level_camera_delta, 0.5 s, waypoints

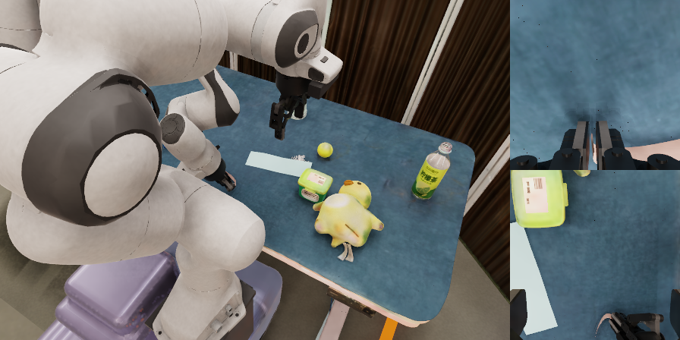R 80 525 615, -1 100 -1, -54 -1 -84, 85. L -77 803 667, 33 91 25, -60 0 80, 6. Camera 830, 0 74 67, 100 0 0

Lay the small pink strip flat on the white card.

L500475500500500500494
